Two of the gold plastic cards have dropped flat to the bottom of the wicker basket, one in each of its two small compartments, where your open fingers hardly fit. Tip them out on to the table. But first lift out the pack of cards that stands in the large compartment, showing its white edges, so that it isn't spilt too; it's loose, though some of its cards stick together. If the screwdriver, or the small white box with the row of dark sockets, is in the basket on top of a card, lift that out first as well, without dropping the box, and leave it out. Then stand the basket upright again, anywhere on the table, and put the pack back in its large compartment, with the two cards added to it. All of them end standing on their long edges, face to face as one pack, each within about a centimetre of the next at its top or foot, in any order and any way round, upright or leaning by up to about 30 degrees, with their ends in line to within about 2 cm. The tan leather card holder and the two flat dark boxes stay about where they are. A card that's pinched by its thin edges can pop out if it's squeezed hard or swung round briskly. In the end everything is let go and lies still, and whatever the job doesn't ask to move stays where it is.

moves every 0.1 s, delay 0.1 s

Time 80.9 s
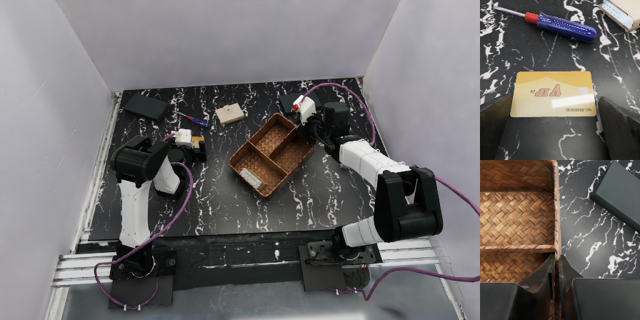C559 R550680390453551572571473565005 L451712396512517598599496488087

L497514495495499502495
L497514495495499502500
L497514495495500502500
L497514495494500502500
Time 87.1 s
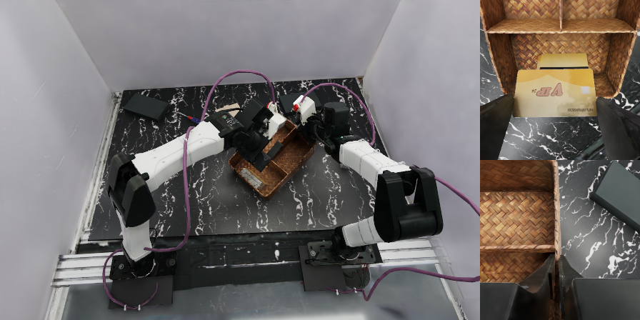C559 R550680390453551572571473565005 L510673356536587534570499429085

L498515490494499506500
L497514491495499505500
L497510494496499504500
L497504497
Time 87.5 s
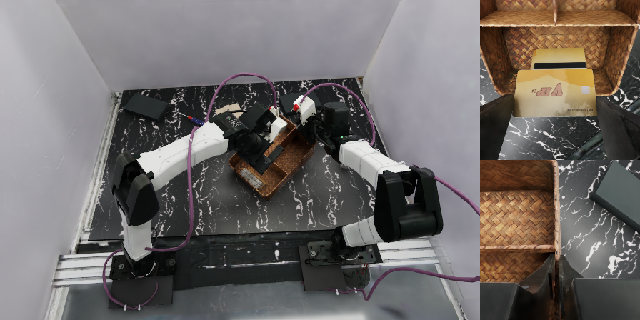C559 R550680390453551572571473565005 L510676354532590530571499429085

L498501499
hold
L501499502
L501499502
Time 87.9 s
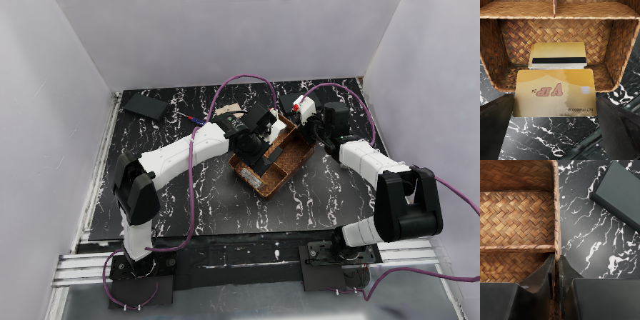C559 R550680390453551572571473565005 L509677353531591529571498430085

L501499502
L501499502
L501499501
L501499501
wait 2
L502514504499500502500
L504529507496500504500
L504529507496500504500
L504535508495500505500
L504530509496500504500
L504522509498500502500
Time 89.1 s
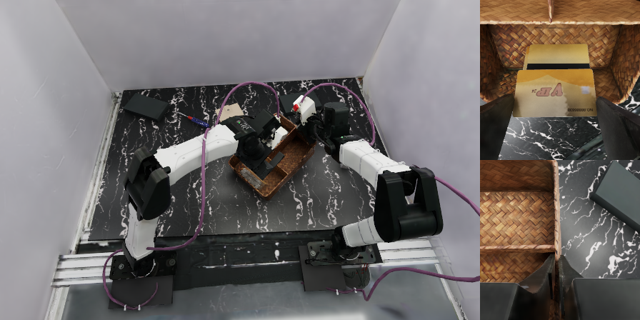C559 R550680390453551572571473565005 L511687354524594524571499430085

L505522509498500502500
L503519508498500502500
L503517509498500502500
L502515508498500502500
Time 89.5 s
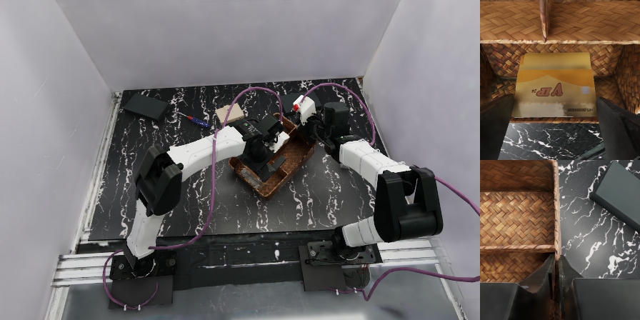C559 R550680390453551572571473565005 L513694355522595521571499430085

L501513507498500502500
L499509506
L498507506
L497508505498500501500
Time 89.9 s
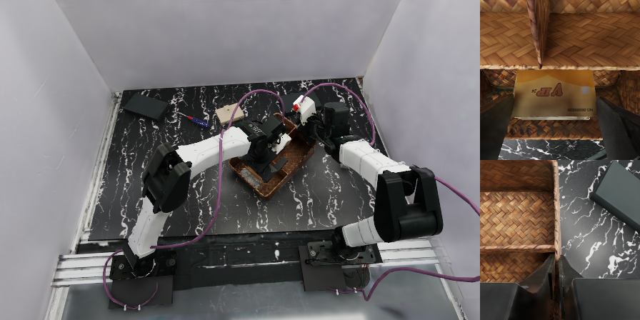C559 R550680390453551572571473565005 L514697356520596520571499430085

L498509506
L499510506498500502500
L497508505
L497504504
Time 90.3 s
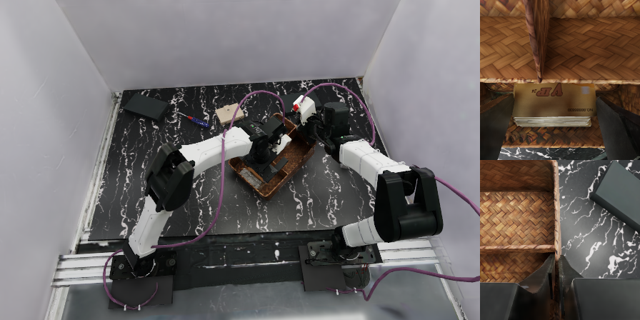C559 R550680390453551572571473565005 L515700357520596519571499430085

L494502502
L494500502
L493501501
L493501501
L494501501499500501507
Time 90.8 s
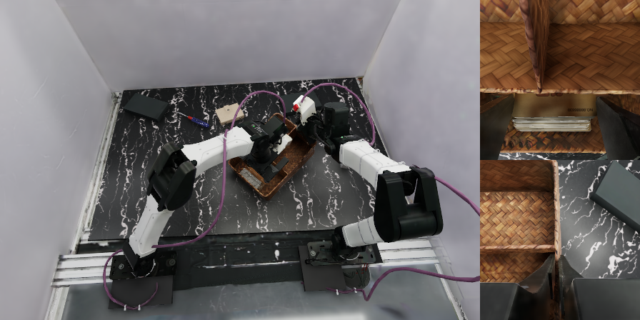C559 R550680390453551572571473565005 L515700358520596519571499430085

L495501500499501501507
L496501499499501501506
L498501498
L498501498
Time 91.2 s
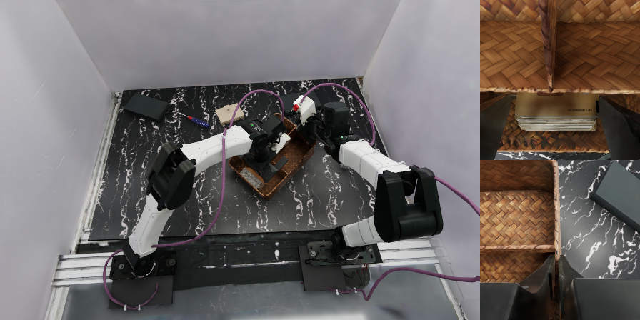C559 R550680390453551572571473565005 L514700358519596518571499430090

hold
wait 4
L501491500501500499500
L502482501
L499468498505500495500
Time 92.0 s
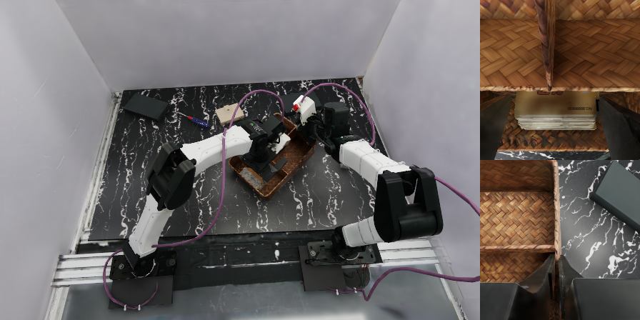C559 R550680390453551572571473565005 L514700358518597517571499429090

L497454496508500491500
L497455496509500491500
R504512504496500504496 L496447496510499489500
R508524507492500509496 L497446498511499489500
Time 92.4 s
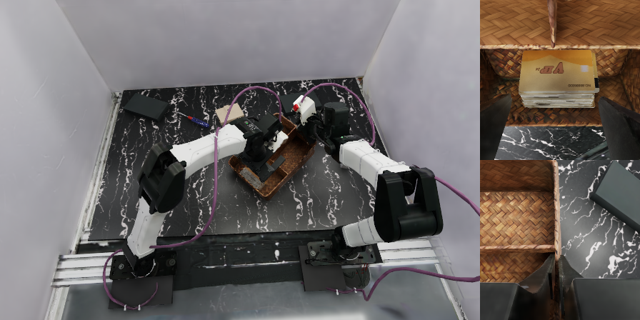C559 R550680390453551572571473565005 L511690356523595521571499429090

R509528509491500510496 L496458496508499491500
R510533510489500512496 L493457493506499493500
R508533511490499513496 L492455491505499495500
R506528510491498511496 L491461490504499497500
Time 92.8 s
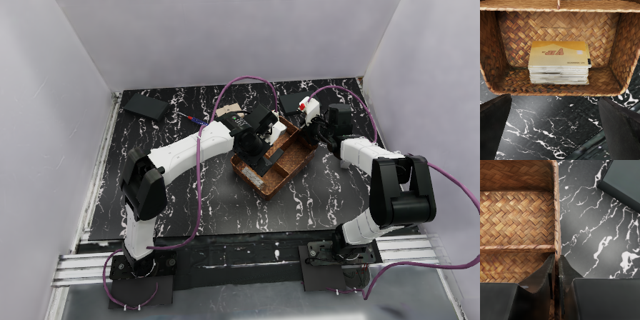C559 R554689393449553568574488566005 L509679354529592526571498429090

R504524509492498510496 L488456487503499497500
R501517507494498508496 L489449487503499497500
R500511507496499507496 L491450488503499497500
R499510506497499506496 L495459491504499496500
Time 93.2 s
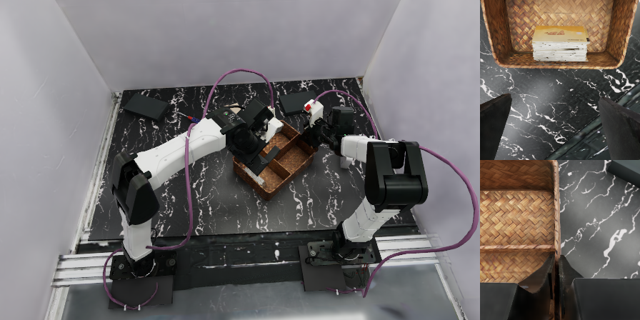C559 R556696395445554563575499566005 L505670352529592526571498429090

R499510505497499505496 L496474493503499497500
R500510504497500504496 L498485494
R501510502496500503496 L501489496
R502510501496501502530 L502489497
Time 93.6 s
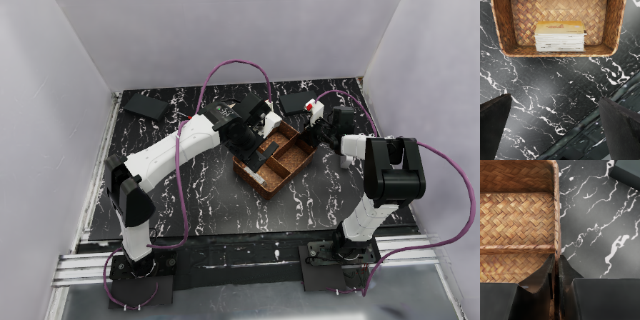C559 R555696396442551563573500568005 L504666350529592526571498429090

R502510500495501502530 L503488497503499498500
R502510500495501502526 L503488498503499498500
R501507499496501502500 L502489499502499498500
R501504499496501502500 L501491501502499498500
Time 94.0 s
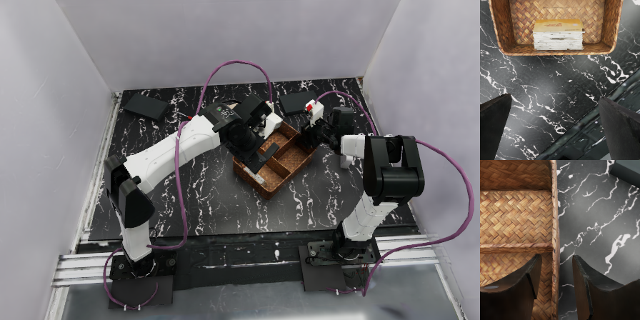C559 R556698396442552563574501567033 L505665349530591527570498429090

R499502499497501502500 L500494502
R499501499498500502500 L500498502
R498487497497500502500
R498473496497500502500 L501502502
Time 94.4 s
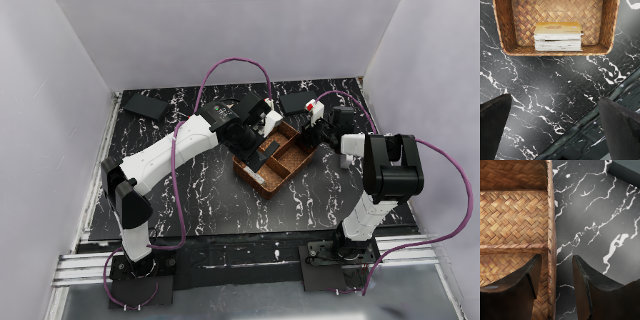C559 R556698397442553562574502567033 L505663349531591529571498429090

R498464497 L500502501
R498452497 L500503501
R498449495 L500503501
R498455493 L500503501
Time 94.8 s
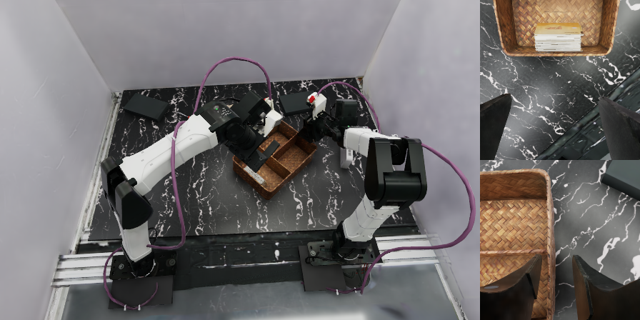C559 R557687399443552563574502567033 L505663350531590529571498429090

R503467496 L500503501
R507479499497500501500 L500503501
R510487501497499501500 L500503501
R509491502497499501500 L500503501
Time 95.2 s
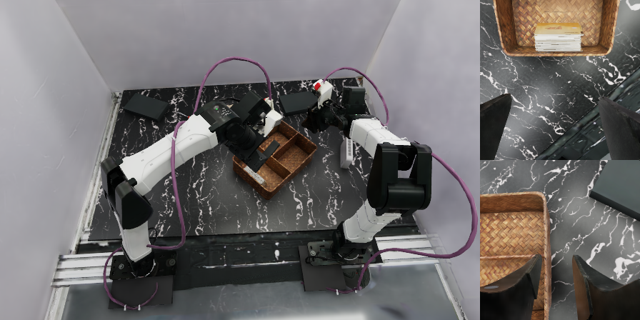C559 R559678400444552564576502565033 L505663350531590529571498429090

R505495501498497501500 L500502501
R503499501498497501500 L500502501
R502499500498496500500 L501502500
R502498501499497500500 L501502500
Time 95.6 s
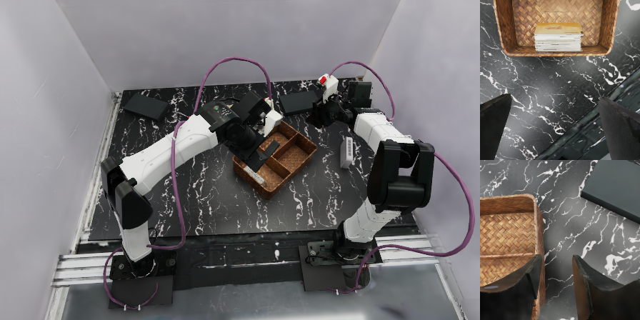C559 R562676402444553563576504565033 L505663350531590529571498429090

R503496502500497500500 L501502500
R502496501500497500500 L500502500
R500498500500497500500 L500502500
R498499498500497500500 L501502500
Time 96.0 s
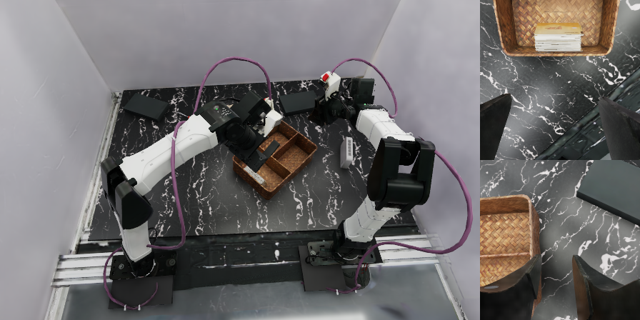C559 R564675404444553563576504564033 L505663350531590529571498429090

R497500497500496500500 L501502500
R497501497500496500500 L501502500
R497500497501497500500
R497500497501497500500
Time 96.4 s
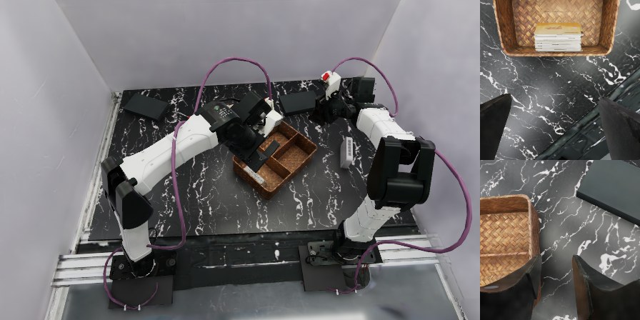C559 R564675404443553563576504565033 L505663350531591529571498429090

R497500497
R498500498
R498500498
R499501498
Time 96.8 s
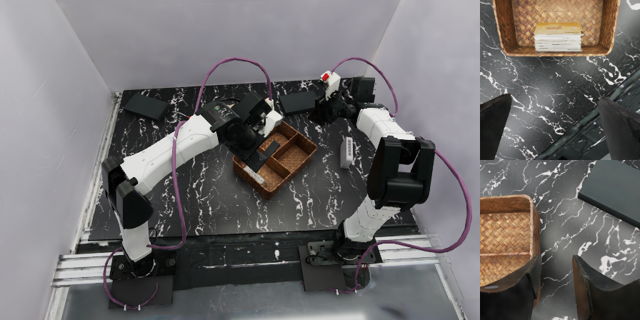C559 R563675403442553562574503567033 L505663350531591529571498429090

R499501498
R500501498
hold
hold
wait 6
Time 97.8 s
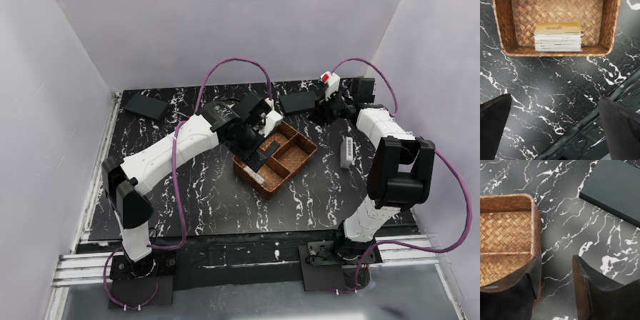C559 R563675403442553561574504567033 L505663350531591529571498429090

hold
hold
hold
hold
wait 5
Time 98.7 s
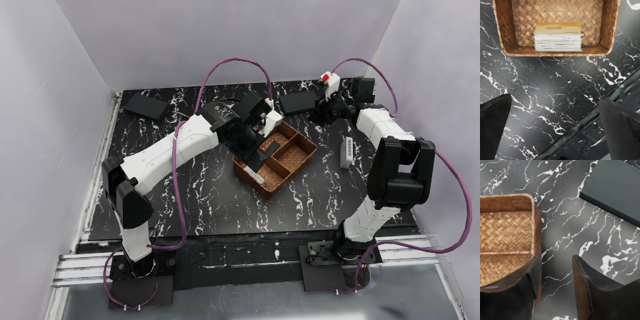C559 R563675403442553562574504567033 L505663350531591529571498429090

hold
hold
hold
hold
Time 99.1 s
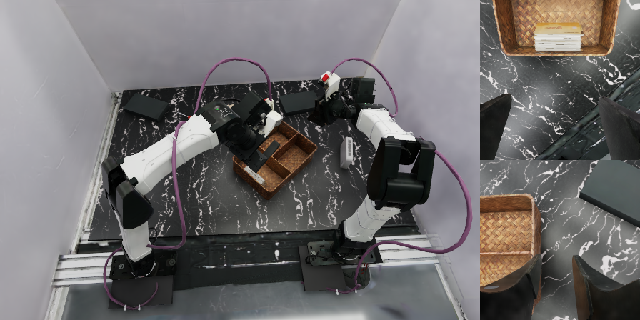C559 R563675403442553562574504567033 L505663350531591529571498429090

done
